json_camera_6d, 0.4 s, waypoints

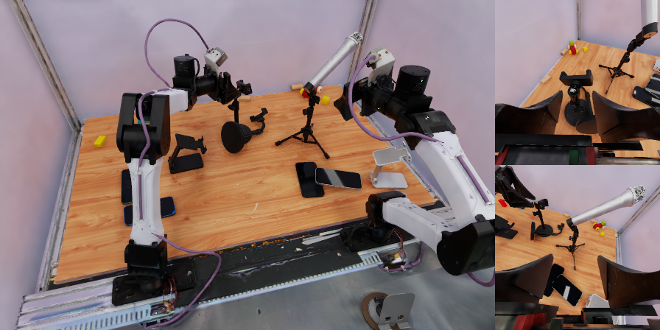R 278 -185 857, -44 -53 73, 87 -44 21, 86. L -49 -253 1055, 79 -33 52, 61 58 -54, 58. Camera 779, 0 -71 -70
{"right": {"position": [0.278, -0.185, 0.857], "rotation": [-0.205, -0.729, -0.653, 0.873, -0.438, 0.214], "gripper": 0.086}, "left": {"position": [-0.049, -0.253, 1.055], "rotation": [0.125, -0.743, -0.657, 0.606, 0.582, -0.542], "gripper": 0.058}}

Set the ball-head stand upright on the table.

{"right": {"position": [0.278, -0.185, 0.857], "rotation": [-0.205, -0.729, -0.653, 0.873, -0.438, 0.214], "gripper": 0.086}, "left": {"position": [-0.044, -0.247, 1.083], "rotation": [0.132, -0.774, -0.619, 0.623, 0.550, -0.556], "gripper": 0.058}}
